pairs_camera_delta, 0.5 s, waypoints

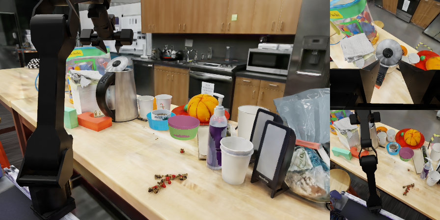R -208 -231 846, 4 46 89, 100 1 -5, 44. Camera 357, 0 -94 -33

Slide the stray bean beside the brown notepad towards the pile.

position x=-1 y=-14 z=-25 rotation rx=+0.2 ry=+0.2 rz=-0.5 grip=+42
